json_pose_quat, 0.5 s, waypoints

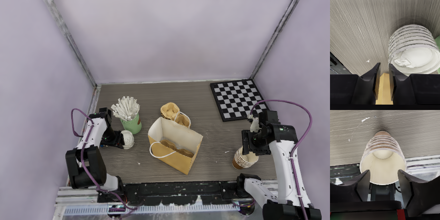R 134 -326 173, 24 -3 -97, -8 -100 1, 54. L 226 302 82, -5 0 -100, 99 -16 -5, 17. Camera -138 49 940, 56 1 -83, -2 -100 -3
{"right": {"position": [0.134, -0.326, 0.173], "rotation": [0.009, 0.992, -0.038, 0.122], "gripper": 0.054}, "left": {"position": [0.226, 0.302, 0.082], "rotation": [0.017, -0.762, -0.647, 0.021], "gripper": 0.017}}

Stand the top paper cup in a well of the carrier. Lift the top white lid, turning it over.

{"right": {"position": [0.136, -0.327, 0.162], "rotation": [0.011, 0.991, -0.041, 0.129], "gripper": 0.055}, "left": {"position": [0.232, 0.305, 0.078], "rotation": [0.007, -0.764, -0.645, 0.010], "gripper": 0.016}}
